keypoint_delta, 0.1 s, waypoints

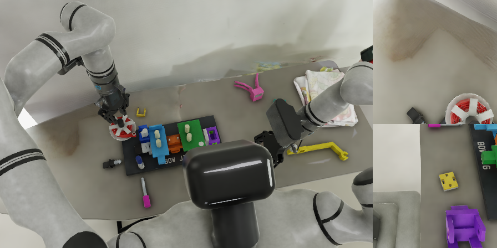R 195 787 328, -42 90 -10, -22 0 98, 61. L -181 727 419, -2 100 1, 61 0 79, 27. Camera 870, 0 88 48, 100 0 0

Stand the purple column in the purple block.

R495507499500501496499500505 L500500500503500503497500497
